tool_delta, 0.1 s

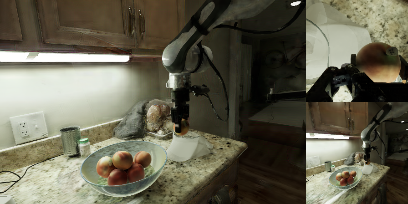R 102 230 638, -2 100 -9, -51 -8 -86, 64. Camera 380, -1 17 99, 100 7 0

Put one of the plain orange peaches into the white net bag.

R497450502504497506499
